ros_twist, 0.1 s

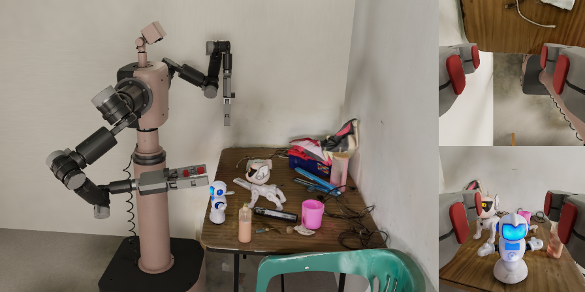R 316 -299 209, 97 21 11, 21 -98 1, 106. L 342 422 218, 0 -1 -100, 4 -100 2, 105. Camera 529 -1776 875, -10 93 -34, 99 10 0

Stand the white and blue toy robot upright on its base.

right_twist: {linear: {x: -0.031, y: -0.003, z: 0.023}, angular: {x: 0.00, y: 0.00, z: 0.00}}
right_gripper: {position: 0.106}
left_twist: {linear: {x: 0.000, y: 0.000, z: 0.000}, angular: {x: 0.00, y: 0.00, z: 0.00}}
left_gripper: {position: 0.106}
